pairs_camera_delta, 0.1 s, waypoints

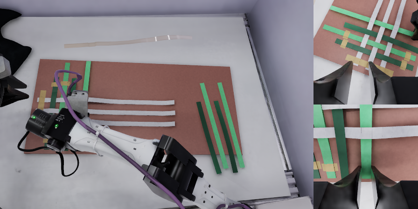R -232 104 820, -9 -4 100, 100 3 9, 15. L -372 -40 760, 77 -7 63, 36 87 -34, 31. Camera 847, 11 -39 -91

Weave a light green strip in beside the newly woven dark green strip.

R: position x=-7 y=+3 z=-2 rotation rx=+0.0 ry=+0.1 rz=-0.3 grip=-6 | L: position x=+0 y=+0 z=+0 rotation rx=-0.2 ry=-0.2 rz=+0.1 grip=+1
